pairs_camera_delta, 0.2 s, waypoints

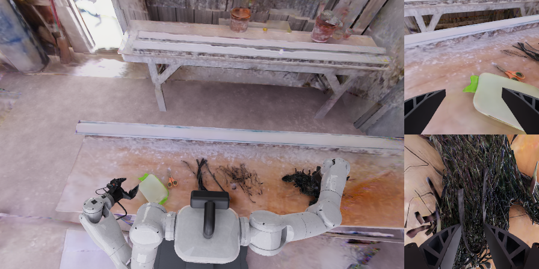R 652 292 1294, -3 53 85, -19 83 -52, 30. L -384 262 1172, 36 -29 89, 90 38 -24, 90. Camera 1290, 2 -53 -85

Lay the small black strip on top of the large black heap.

R: position x=+0 y=+2 z=+1 rotation rx=-0.3 ry=+0.0 rz=-0.1 grip=-30
